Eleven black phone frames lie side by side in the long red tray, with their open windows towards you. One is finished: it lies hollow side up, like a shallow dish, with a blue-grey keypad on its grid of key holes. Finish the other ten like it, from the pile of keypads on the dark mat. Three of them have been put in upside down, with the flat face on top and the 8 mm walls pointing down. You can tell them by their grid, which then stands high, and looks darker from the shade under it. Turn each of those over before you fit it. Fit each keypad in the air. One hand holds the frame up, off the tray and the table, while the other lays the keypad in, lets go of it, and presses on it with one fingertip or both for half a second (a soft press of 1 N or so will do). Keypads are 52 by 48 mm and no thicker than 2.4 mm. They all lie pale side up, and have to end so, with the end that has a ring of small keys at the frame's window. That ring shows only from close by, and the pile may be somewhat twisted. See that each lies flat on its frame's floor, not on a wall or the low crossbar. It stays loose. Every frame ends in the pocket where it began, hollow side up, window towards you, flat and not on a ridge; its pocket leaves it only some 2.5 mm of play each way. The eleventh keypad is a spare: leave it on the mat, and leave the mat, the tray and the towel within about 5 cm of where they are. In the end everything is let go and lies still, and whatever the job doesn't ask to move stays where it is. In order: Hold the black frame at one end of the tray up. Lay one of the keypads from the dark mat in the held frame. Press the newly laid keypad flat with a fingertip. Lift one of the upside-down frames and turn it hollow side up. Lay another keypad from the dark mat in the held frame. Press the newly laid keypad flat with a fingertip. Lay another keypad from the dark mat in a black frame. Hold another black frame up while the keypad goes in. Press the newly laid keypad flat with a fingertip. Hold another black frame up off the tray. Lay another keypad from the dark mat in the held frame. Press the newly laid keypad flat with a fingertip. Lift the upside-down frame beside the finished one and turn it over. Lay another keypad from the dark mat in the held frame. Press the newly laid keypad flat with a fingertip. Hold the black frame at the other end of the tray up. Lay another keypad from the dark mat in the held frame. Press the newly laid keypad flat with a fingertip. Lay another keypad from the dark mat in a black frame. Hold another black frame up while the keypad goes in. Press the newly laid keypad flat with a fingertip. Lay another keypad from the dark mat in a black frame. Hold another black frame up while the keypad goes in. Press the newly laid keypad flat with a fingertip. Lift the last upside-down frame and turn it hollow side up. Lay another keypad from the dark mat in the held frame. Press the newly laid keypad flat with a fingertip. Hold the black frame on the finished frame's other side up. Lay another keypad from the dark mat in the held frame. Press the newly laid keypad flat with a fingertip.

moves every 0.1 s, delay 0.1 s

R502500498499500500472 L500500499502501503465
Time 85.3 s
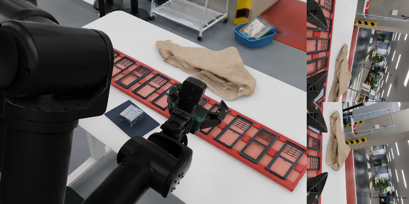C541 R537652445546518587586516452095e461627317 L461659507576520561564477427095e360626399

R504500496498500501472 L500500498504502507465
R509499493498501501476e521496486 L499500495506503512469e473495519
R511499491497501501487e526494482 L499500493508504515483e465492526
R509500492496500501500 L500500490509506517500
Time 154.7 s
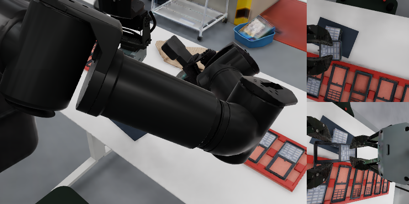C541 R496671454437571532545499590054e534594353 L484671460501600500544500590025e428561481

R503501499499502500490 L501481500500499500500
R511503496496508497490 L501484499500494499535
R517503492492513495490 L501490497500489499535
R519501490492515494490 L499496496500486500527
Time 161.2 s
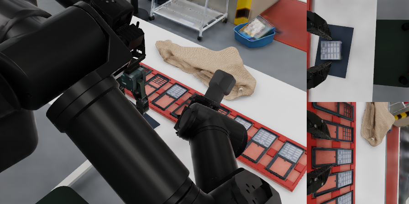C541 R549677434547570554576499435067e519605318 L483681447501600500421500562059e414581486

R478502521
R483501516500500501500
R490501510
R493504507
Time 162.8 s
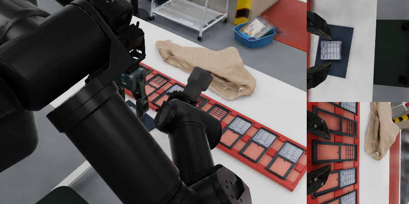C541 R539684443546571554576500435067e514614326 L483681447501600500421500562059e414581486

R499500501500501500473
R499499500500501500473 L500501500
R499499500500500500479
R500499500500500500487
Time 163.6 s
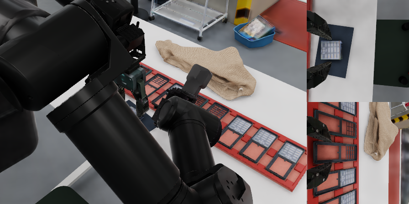C541 R538681443545572553577500436054e516612326 L483681447501600500421500562059e414581486

R500483500495492500490
R497487499492486501490
R499487499492484501490
R498489499492484501490
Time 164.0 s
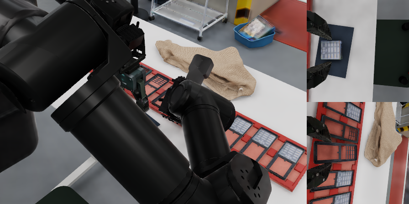C541 R536676442534578552587496450054e522607327 L483681447501600501421500562059e414581486

R497491498492483501490
R498492498493483501490
R499493498494483501490
R498494498495482501490
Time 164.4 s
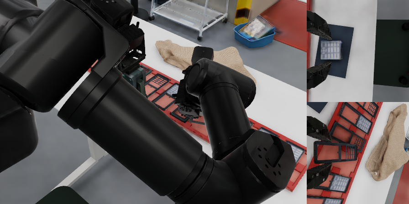C541 R533674440518584551597495475054e529600331 L483681447501600500421500562059e414581486

R499494497495482501490
R499496497496483501490
R499497498497483501490
R498498496497482502490
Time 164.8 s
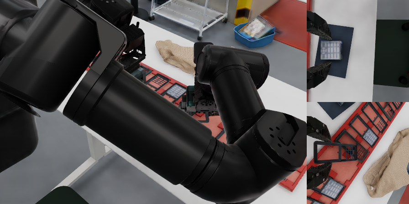C541 R531672439502588548600497502054e533593333 L483681447501600500421500562059e414581486

R498498496498481502490
R498499496499482502490
R497500496499482502490
R497501496500482502490
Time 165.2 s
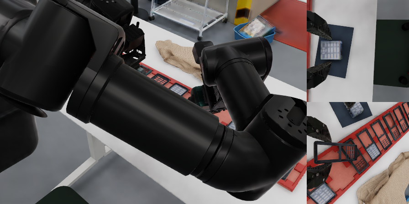C541 R528672438484588545596502529054e536588333 L483681447501600500421500562059e414581486

R498501496502482502490
R498501495502482503490
R498501495502482503490
R498501496503483503490
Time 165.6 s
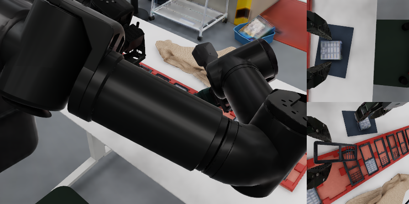C541 R526671437468585541584506555054e537585333 L483681447501600500421500562059e414581486

R498502495504483504490
R498502495505483504490
R498502496506484504490
R497501497506484504490
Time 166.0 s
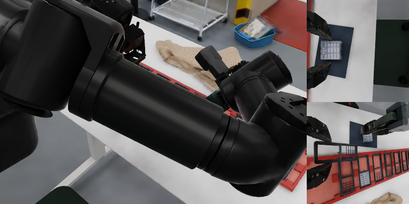C541 R523671435452579537566505575054e537586334 L483681447501600500421500562059e414581486

R497503496507484505490
R496502497508485505490
R498504496506489504490
R499503498504492503490
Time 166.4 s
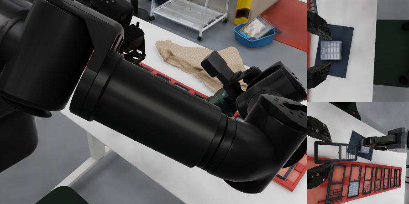C541 R521671433439572533548501588054e536589337 L483681447501600500421500562059e414581486

R501502500502496501490
R501501501
hold
hold
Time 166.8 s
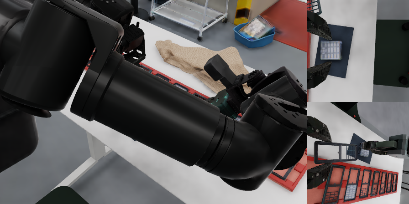C541 R521672433437571532545500589054e536591339 L483681447501600500421500562059e414581486

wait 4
L500500500500499500483
L500500500500499500483
R499500501 L500500500500500500486
R498500502 L500499500500500500494
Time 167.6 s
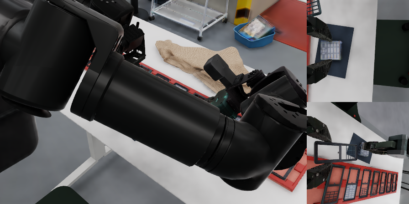C541 R521671433437571532545500589054e536591339 L483681447501600500421500561047e414581486

R495500505 L500498500
R491500508 L500497500
R489499510 L500492502501501500500
R489499510 L501487503501502500506
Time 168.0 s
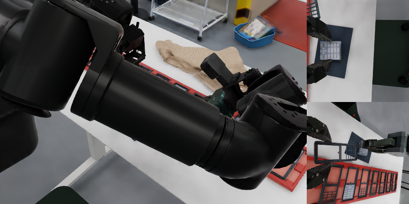C541 R518672435437571532545500589054e536591340 L482681446500600501422500562047e414580486

R489499510 L502482505500508500500
R488500510 L502480507500514500500
R488500510 L503480511501517499500
R488499510 L503481511500519499500
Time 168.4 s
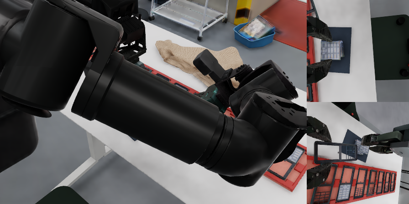C541 R514672439437571532545500589054e535592342 L482673447500600500434500575047e415575487

R489499510 L503485511501519499500
R489499510 L504488511501518499500
R489500510 L503492509501519500500
R489500510 L503494511501519500500
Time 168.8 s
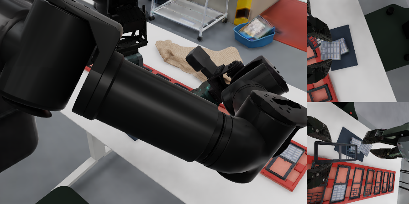C541 R510672443437571532545500589054e535593344 L482669450501600500458500591047e417570487

R488500510 L502496510501519500500e508497496
R488499510 L502497510501519500500e508499496
R488499510 L503499506499518499500
R489499509 L503499507500518499500
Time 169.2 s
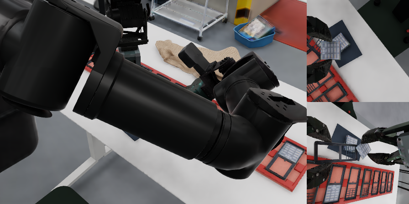C541 R506672447437571532545500589054e534594347 L482668453501600499486501599047e421568485

R489500509 L503498509501519500500
R489500510 L503498508500519500500
R489499510 L503498508500519500500
R490499509 L503498507500517499500
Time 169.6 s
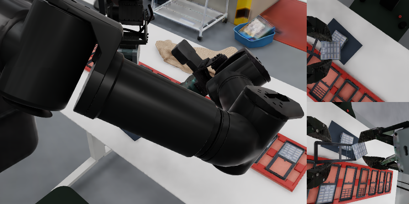C541 R502672450437571532545500589054e534595349 L482668457500600500514500599047e424567483

R493499506 L503499502500511499500
R494500505 L501499502500509500500
R494500505 L500500502500510500500
R493500506 L501499502500511500500e504486499
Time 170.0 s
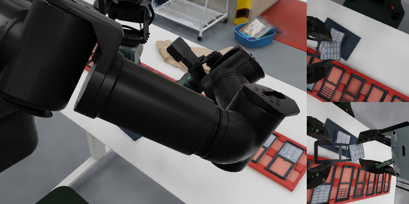C541 R499672452437571532545500589054e533595351 L483668459501600500530500596047e426566483

R495500505 L500500501500509500500e504483499
R495500505 L501498507502508500500
R495500504 L500499506501509500500
R497500503 L501499503500506500500
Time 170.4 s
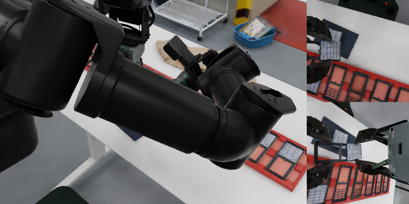C541 R497672454437571532545500589054e533596352 L483668460500600499542501591047e427563483

R498499501
L501499501
L501499501
L501499501
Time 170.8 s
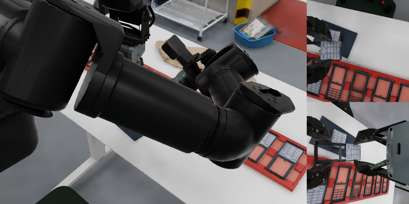C541 R497671454437571532545500589054e533596353 L483668460500600499543501590047e427562482

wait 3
L502502500
L503504500
L503506498501500499500
L502508497
L500506497e503497498
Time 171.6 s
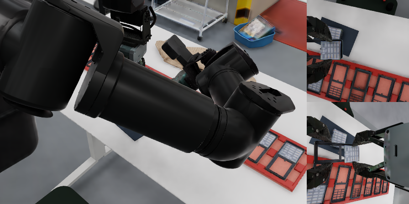C541 R497671454437571532545500589054e533596353 L484670460502600501543499590047e427562482

L500504498e503494498
L499502501
hold
hold
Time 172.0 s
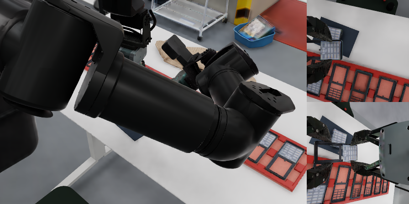C541 R497671454437571532545500589054e533596353 L484671460501600500543499590047e428562482

hold
hold
L500499499499500500514
L500499499500500500508
L500498501500500500505
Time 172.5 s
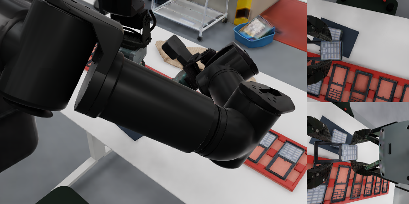C541 R497671454437571532545500589054e533596353 L484671460501600500543499590054e428562482

L500496500
L500497500500500500470
L500499500500500500470
L500502500500500500476
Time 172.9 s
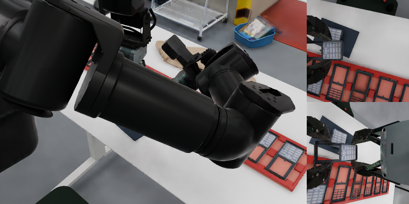C541 R497671454437571532545500589054e533596353 L484670460501600500543500590033e428561482

L500505500500500500490
L499505499
L498505499
L499503499
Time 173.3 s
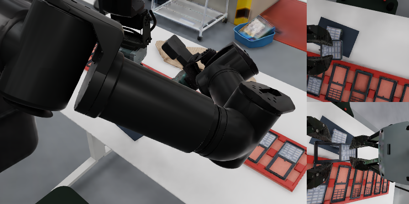C541 R497671454437571532545500589054e533596353 L484671460502600500543499590024e428562482

L499502499
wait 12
L500497500
L500493500
R501500501500501500490 L500486500
R502501500499502499490 L501480500499500499500
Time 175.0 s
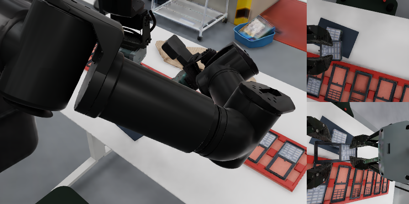C541 R497671455437570532545500589054e533596352 L483670459500600500543500590024e427561482

R507502497495508497490 L504481498496501496540
R511502496493512496490 L504484496493502494540
R513500495493514495490 L504487495491503493539
R514500495492516494490 L504487494491504493521
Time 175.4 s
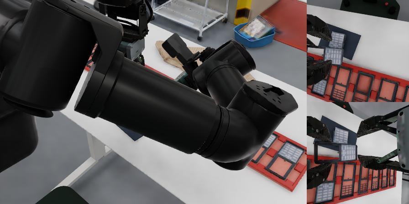C541 R501672454446577535559504581054e534594350 L484665457507599490546506589061e421559486

R513499494493517495490 L503488494491503492510
R512498495494517495490 L504487493490503492500
R513501494494517495490 L503488494490503492500
R512500495495517496490 L504488494491503492500
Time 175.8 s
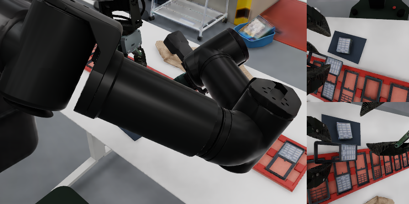C541 R508672452463584540578505562054e535593348 L485661454516596476551513585071e412559490

R513501494496518496490 L503488494491503492500
R513501494497518496490 L502489493491503492500
R511501494498518497490 L501490493491503492500
R511500495498519497490 L501490493491503492500
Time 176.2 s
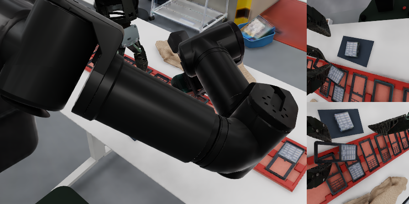C541 R514672450480588544592502538054e533596346 L487657451526589463557518581071e402560493

R512501495499519497490 L501490493491502492500
R511500496501518497490 L501490493491502492500
R512502494501519498490 L501490493491502492500
R511502494501519498490 L501490493491502492500
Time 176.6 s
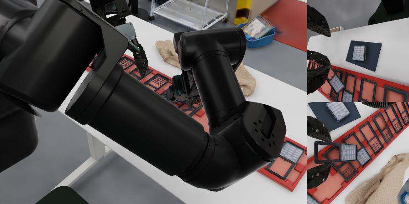C541 R521672449498588547599497511054e528604344 L488653447534580451562521576071e394563495

R512503494502519498490e486516490 L501490493491503492500
R511503495504519499490e488511487 L501490494492503492500
R515507492504519498490 L502491495492502492500
R513508492504518499490 L502490494491501491500
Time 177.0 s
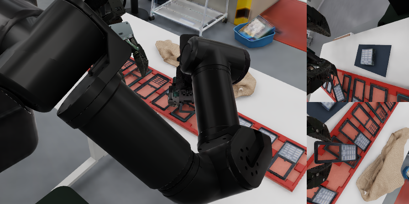C541 R527672448515585551598493483054e521611340 L488649444540569440567523570071e387567495

R510508493505518499490 L502490494491501491500
R512508493506518498490 L502490495492502491500
R510511492507517499490e481511480 L502490495492502491500
R511510492507516499490e482509481 L502490496492501492500
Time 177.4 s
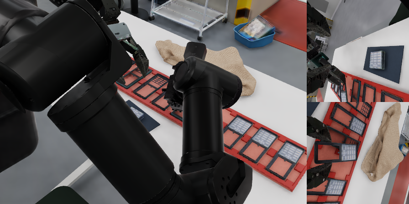C541 R533674446531579553590494457054e513617334 L489645440546555430572522566071e382571495

R506509493503509499490 L501494499495500495500
R503508495503507500490 L501495499496500496500
R506507497505509499490 L502493498496501495500
R504510495504508499490 L501494499496501495500
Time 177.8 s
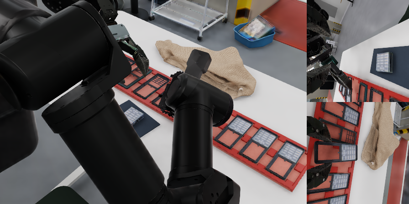C541 R537676445540574554583496444054e508619329 L489643438549546426574522563071e380574494

R503509495503506500490 L501495500497500496500
R502506496502504500490 L501497501
R502507497502504500490 L502496501499500498500
R502507498502504499490 L502494501498500496500
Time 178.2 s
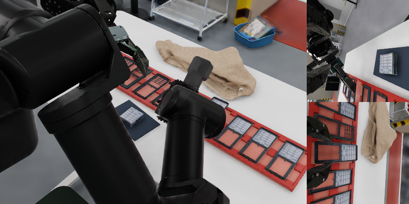C541 R539677444544571554578499438054e504621327 L489642437551542425575521562071e379576493

R502509496502505500490 L501495500497500496500
R500508497501503500490 L500497501
R499506497 L501498502
R498503499 L501497502
